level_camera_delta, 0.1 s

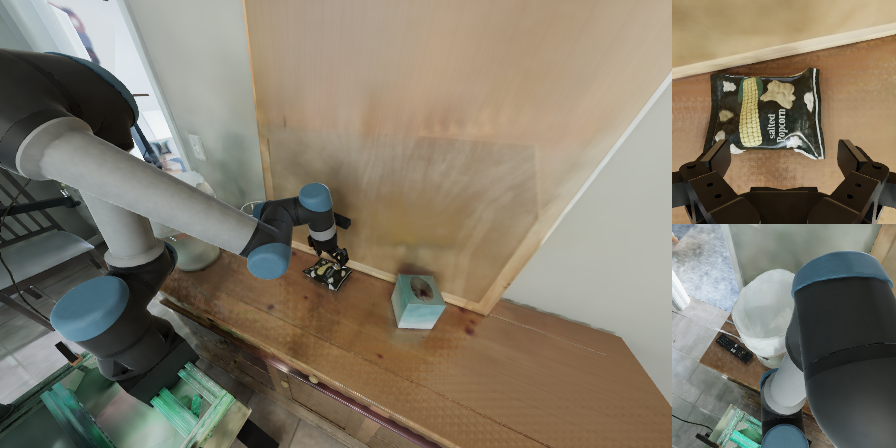R 5 504 493, 15 97 21, 82 0 -57, 85. Camera 639, 3 58 81, 100 -5 0

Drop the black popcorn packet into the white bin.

R504523507500500501460
